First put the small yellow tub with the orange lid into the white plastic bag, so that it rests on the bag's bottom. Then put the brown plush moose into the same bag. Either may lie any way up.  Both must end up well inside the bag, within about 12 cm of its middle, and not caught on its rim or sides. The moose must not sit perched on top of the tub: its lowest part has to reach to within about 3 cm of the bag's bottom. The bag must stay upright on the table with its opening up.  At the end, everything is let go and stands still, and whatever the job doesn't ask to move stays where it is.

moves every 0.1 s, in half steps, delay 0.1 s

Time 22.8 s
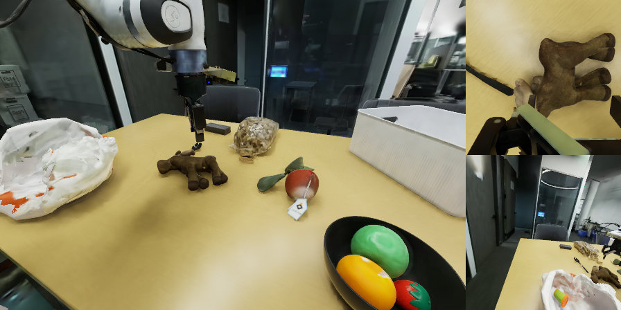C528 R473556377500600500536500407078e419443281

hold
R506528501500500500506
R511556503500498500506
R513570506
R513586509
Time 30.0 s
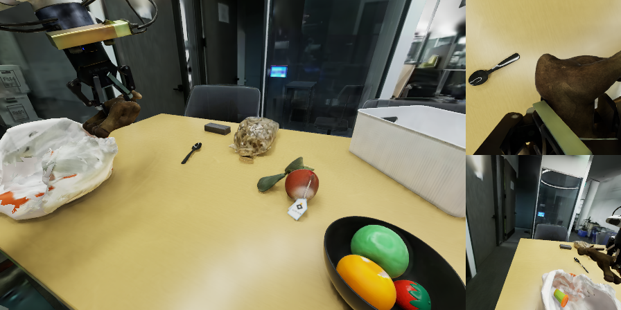C528 R425535372521597511432523431056e400440249

R436462481526556486490
R437466483526556486490
R439468482529556486490
R438472484529556486490
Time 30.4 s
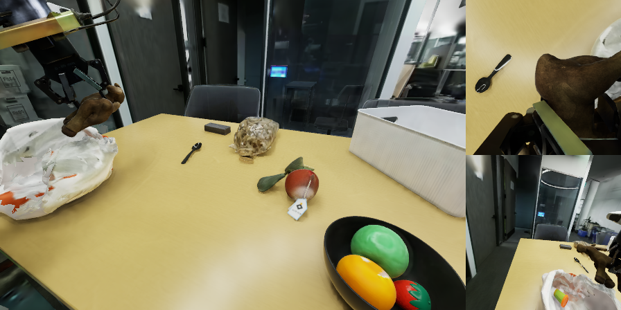C528 R412532369527595513417530453056e395441244

R438474484530556488490
R437476486530556488490
R435478487531556490490
R431480489534556490490
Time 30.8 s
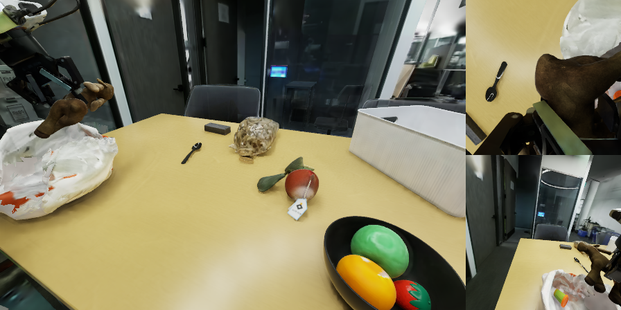C528 R401531367533593516410536476056e391442240

R430478490534554490490
R428478491535554492490
R427474494535552495490
R450474499528540496490
